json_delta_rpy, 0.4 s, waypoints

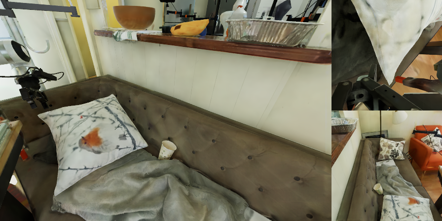R 135 408 250, 8 -59 -80, -25 -79 56, 88. Camera 378 -449 660, 45 70 -55, 85 -52 3

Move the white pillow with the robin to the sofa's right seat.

{"arm": {"position": {"x": -9.7, "y": -9.9, "z": -51.5}, "rotation": {"roll": -12.6, "pitch": 5.0, "yaw": 4.0}}}
